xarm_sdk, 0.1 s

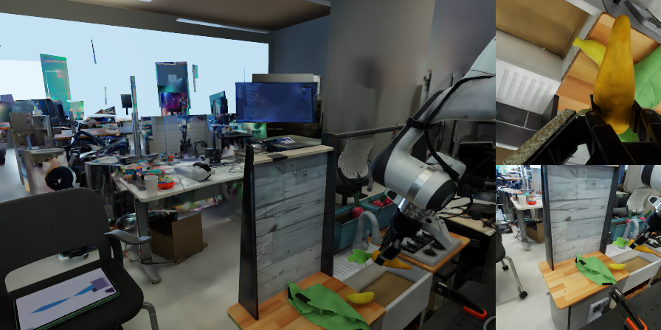R 517 -128 162, 32 18 -93, -51 86 -1, 26. Camera 115 603 636, 81 -53 -25, -54 -84 0
arm.set_servo_cartesian([517.1, -127.6, 161.6, -179.1, 21.7, -148.8])
arm.set_gripper_position(263)

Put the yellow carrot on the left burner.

arm.set_servo_cartesian([497.3, -173.2, 173.4, -178.0, 21.9, -156.3])
arm.set_gripper_position(1)
